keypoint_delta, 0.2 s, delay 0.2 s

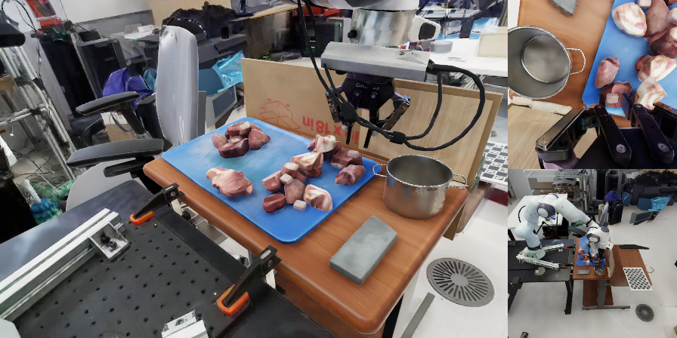R 164 277 503, -11 99 2, -88 -10 46, 29. Camera 358, -6 54 84, 99 11 0

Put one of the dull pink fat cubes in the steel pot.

R500523506502501509495497514
